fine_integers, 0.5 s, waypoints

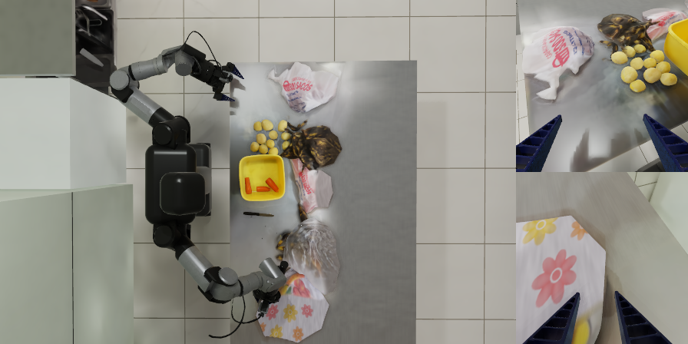R 356 -573 41, -17 -72 -67, -96 27 -5, 42. L 249 412 160, 76 -33 -56, -38 -93 2, 103. Camera 368 70 1993, -2 -1 -100, 100 0 -2
35564,-57299,4145,14394,-19374,6925,4234,24906,41237,16009,25624,-4910,13600,10340

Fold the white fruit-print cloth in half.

34963,-57497,3545,14372,-19388,6933,4138,24906,41237,16009,25624,-4910,13600,10340
